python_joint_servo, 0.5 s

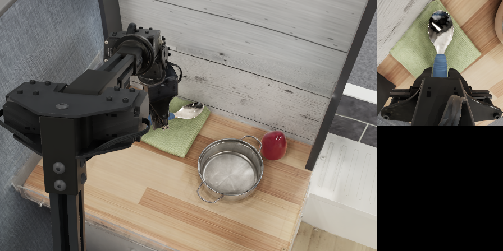R joints 17 30 0 0 58 60, 371 106 44, 1 -1 -100, -70 -71 0, 20. Camera -20 -119 625, 55 24 -80, 40 -92 0
arm.servo_j([0.301, 0.529, -0.002, -0.004, 1.008, 1.048])
arm.gripper.move(0.020)

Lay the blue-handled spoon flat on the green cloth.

arm.servo_j([0.298, 0.581, -0.009, -0.005, 0.978, 1.131])
arm.gripper.move(0.000)
